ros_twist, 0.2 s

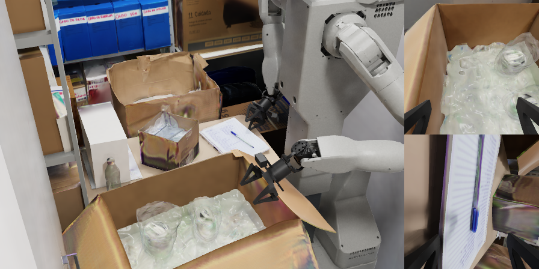R 174 -284 55, 77 45 -45, 38 23 90, 69. L 436 405 301, 86 8 -50, 9 -100 1, 89. Camera 905 1509 1391, -22 -78 -59, -96 27 0

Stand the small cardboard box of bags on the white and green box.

right_twist: {linear: {x: -0.065, y: -0.038, z: 0.058}, angular: {x: -0.05, y: 0.08, z: 0.02}}
right_gripper: {position: 0.070}
left_twist: {linear: {x: 0.000, y: 0.000, z: 0.000}, angular: {x: 0.00, y: 0.00, z: 0.00}}
left_gripper: {position: 0.089}
